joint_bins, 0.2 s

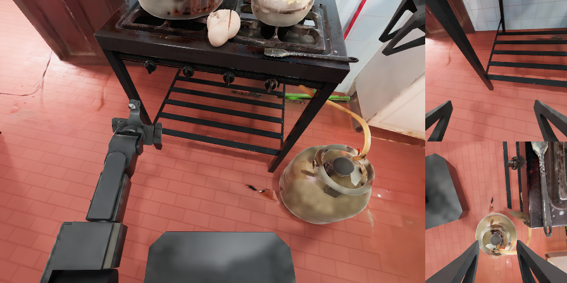R joints -73 55 62 -72 -93 58 90, 591 -332 130, 10 33 -94, 96 -29 0, 45. L joints 5 -9 -1 85 -1 -1 -33, 599 270 -165, 83 8 -55, -2 -98 -18, 99. Torso joints 120. Base. Camera 216 28 360, 51 0 -86, 0 -100 0

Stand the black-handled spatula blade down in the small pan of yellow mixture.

128 128 128 128 128 128 128 117 128 128 128 128 128 128 128 252 128 136 125 130
